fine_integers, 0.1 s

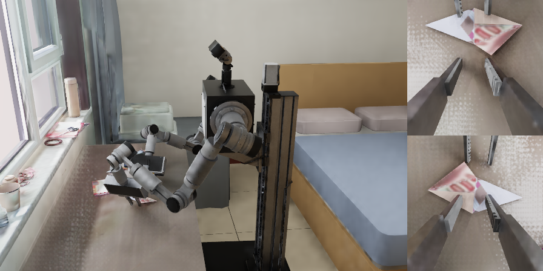R 445 -14 19, 14 63 -76, 98 -21 1, 32. L 469 63 16, -16 -50 -85, -95 31 0, 31. Base. Camera 260 1519 850, -5 -94 -34, -100 6 0
44501,-1412,1910,-20227,-16483,-7537,3171,46949,6326,1603,15601,-21568,4424,3066,0,0,0

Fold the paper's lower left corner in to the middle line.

44427,-1576,1661,-20363,-16502,-7339,3184,46787,5587,1981,15002,-20620,5299,3100,0,2,53
